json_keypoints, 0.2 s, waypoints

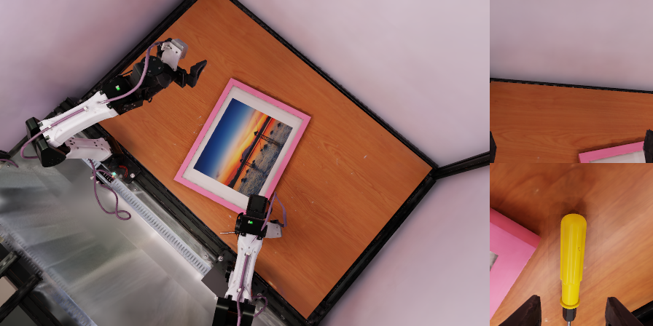R 137 -229 59, -2 -2 -100, -68 -73 3, 37. L 390 237 336, 94 2 -34, 5 -100 6, 87. Camera 110 -227 1357, 14 13 -98, 67 -74 0
{"right": {"points": [139.1, -226.9, 178.9, 156.2, -207.8, 58.2, 117.1, -249.7, 59.7]}, "left": {"points": [277.1, 234.0, 376.8, 392.4, 183.2, 339.4, 387.5, 290.1, 332.8]}}

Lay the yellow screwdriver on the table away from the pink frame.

{"right": {"points": [140.1, -226.1, 173.4, 157.1, -206.8, 52.6, 117.6, -249.1, 54.2]}, "left": {"points": [277.1, 234.0, 376.9, 392.4, 183.2, 339.5, 387.6, 290.1, 333.0]}}
